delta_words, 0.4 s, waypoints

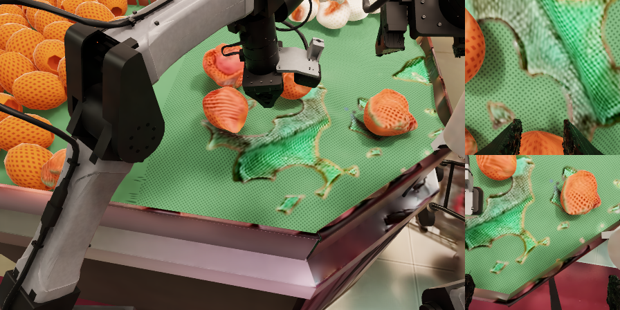R 223 248 354, 0 87 49, 100 2 -4, 94. L 54 437 477, 16 98 12, -10 13 -99, 32. Camera 559, -3 79 61, 100 3 0

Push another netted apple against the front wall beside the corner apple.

R right 0 L down 27 away 1 ccw 1 close 1
